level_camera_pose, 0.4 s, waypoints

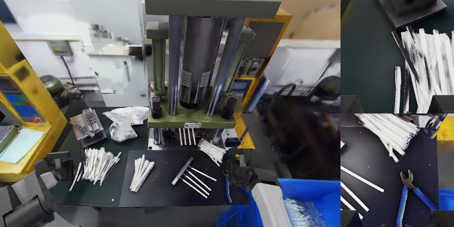R 303 721 275, -1 87 49, 100 1 2, 27. L -492 858 353, -8 73 68, 99 -1 12, 28. Camera 909, 2 72 69, 100 -3 0
R576680319499587549600501502027 L377715338492573568599499512028

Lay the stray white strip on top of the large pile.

R576680319498587549600501502027 L378722330496572569600499507028
